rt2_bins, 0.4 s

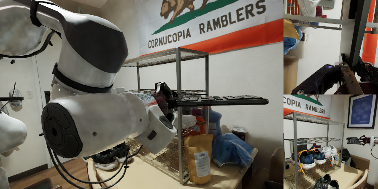R 476 -405 429, 98 19 -9, 7 9 99, 18. Camera 110 -657 514, 67 73 -12, 73 -68 -6

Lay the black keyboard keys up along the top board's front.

0 121 164 194 128 121 114 254
